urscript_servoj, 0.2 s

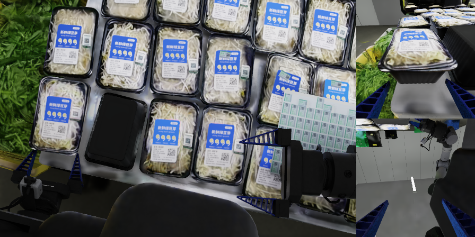R joints -12 -63 30 -94 -157 80 -25, 219 -121 274, -14 99 0, -99 -14 0, 103. L joints 26 48 -56 -94 75 -66 126, 180 305 27, 97 5 -26, 5 -100 1, 103. Camera 143 -12 1122, 17 4 -98, 21 -98 0
servoj([-0.2162, -1.1081, 0.5277, -1.6386, -2.7408, 1.3941, -0.4303]) # right
rq_move(2) # right
servoj([0.4599, 0.8441, -0.9712, -1.6383, 1.3086, -1.1451, 2.2028]) # left
rq_move(2) # left

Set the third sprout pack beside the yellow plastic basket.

rq_move(0) # right
servoj([0.4858, 0.8475, -0.9861, -1.6322, 1.2873, -1.1712, 2.1909]) # left
rq_move(0) # left
